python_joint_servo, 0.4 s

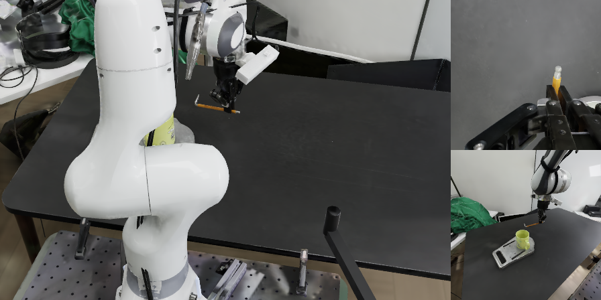R joints 19 19 -22 -128 11 146 -75, 545 -33 131, 0 -2 -100, -90 43 -1, 7. Camera -598 -236 1045, 72 13 -68, 18 -98 0
arm.servo_j([0.336, 0.331, -0.383, -2.239, 0.192, 2.557, -1.316])
arm.gripper.move(0.007)

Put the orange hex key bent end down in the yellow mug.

arm.servo_j([0.603, 0.311, -0.477, -1.968, -0.108, 1.908, -0.566])
arm.gripper.move(0.000)
